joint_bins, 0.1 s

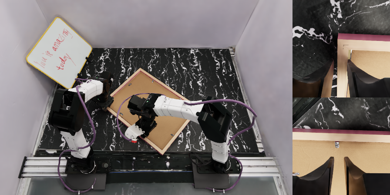R joints 62 110 81 -57 -20 -80, 156 32 61, -27 22 -94, 61 79 1, 19. L joints -13 102 61 -43 -17 -63, 307 253 22, 17 26 -95, 79 -62 -2, 22. Camera -189 33 957, 51 0 -86, 0 -100 0

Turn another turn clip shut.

119 129 133 129 130 140 28 128 125 131 121 129 128 88
